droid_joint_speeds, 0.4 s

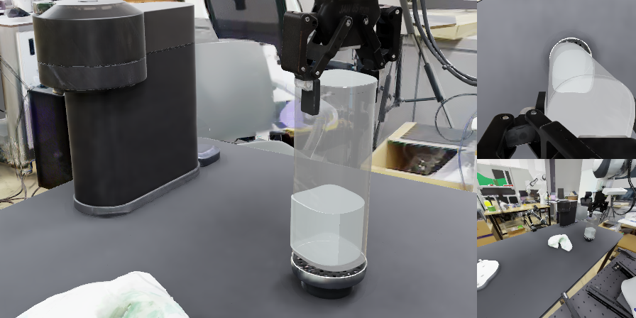R joints -12 -7 -19 -143 -3 137 -10, 400 -230 221, 1 -1 -100, 33 95 -1, 74. Camera 111 330 381, 57 -75 -34, -80 -60 0

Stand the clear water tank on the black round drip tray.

[0.00, 0.00, 0.00, 0.00, -0.01, 0.00, 0.00, 0.00]
